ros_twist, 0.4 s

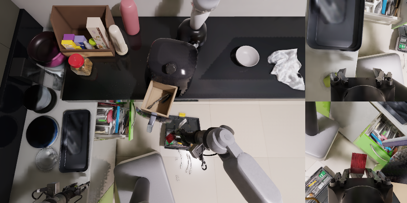R 357 -319 41, 18 44 -88, 88 33 35, 41. L 252 240 -36, 8 -9 -99, -15 -99 8, 75. Camera 398 -214 863, 21 -6 -98, -28 -96 0

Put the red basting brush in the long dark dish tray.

right_twist: {linear: {x: -0.031, y: 0.274, z: -0.063}, angular: {x: 0.24, y: -0.29, z: 0.50}}
right_gripper: {position: 0.000}
left_twist: {linear: {x: -0.070, y: 0.211, z: -0.039}, angular: {x: 0.19, y: 0.23, z: 0.67}}
left_gripper: {position: 0.076}
